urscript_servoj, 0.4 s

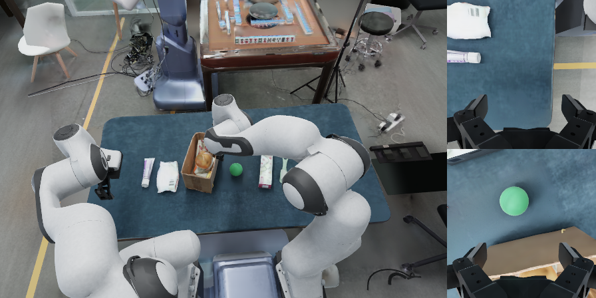R joints 21 5 10 -127 -1 131 103, 460 27 195, 0 -1 -100, -90 44 0, 83. L joints 14 -42 21 -152 14 110 69, 260 452 302, -2 -2 -100, -100 -2 2, 85. Camera -189 39 1192, 55 0 -83, -4 -100 -2
servoj([0.3703, 0.0851, 0.1758, -2.2164, -0.0232, 2.2943, 1.8003]) # right
rq_move(7) # right
servoj([0.2484, -0.7369, 0.3651, -2.6513, 0.2477, 1.9117, 1.2000]) # left
rq_move(0) # left

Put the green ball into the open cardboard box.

servoj([0.3432, 0.1139, 0.1398, -2.3196, -0.0279, 2.4276, 1.8902]) # right
